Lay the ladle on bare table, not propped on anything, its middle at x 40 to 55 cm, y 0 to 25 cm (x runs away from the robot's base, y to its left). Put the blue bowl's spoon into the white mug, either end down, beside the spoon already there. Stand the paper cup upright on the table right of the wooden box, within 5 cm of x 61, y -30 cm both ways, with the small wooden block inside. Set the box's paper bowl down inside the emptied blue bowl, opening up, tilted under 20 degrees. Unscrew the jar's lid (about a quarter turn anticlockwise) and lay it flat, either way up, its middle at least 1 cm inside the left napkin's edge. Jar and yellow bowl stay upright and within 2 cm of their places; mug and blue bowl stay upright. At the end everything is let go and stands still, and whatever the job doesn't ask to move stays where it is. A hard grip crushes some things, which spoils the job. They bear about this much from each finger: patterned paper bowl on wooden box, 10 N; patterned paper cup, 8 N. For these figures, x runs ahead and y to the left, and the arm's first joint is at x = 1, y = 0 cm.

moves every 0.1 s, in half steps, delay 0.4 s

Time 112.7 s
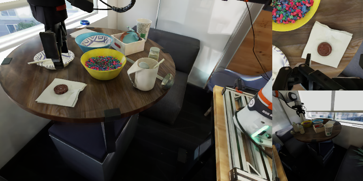C542 R448566342500600501521501402088e567483332

R496500499
R496500499
R496500499
R496500499
R496500499
R496502499
R496502499
R496502499
R496502499
R496502499
R497504501
R497502501
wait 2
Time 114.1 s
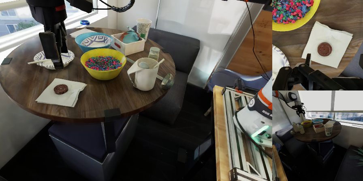C542 R448566341500600501521501402088e567483332

done
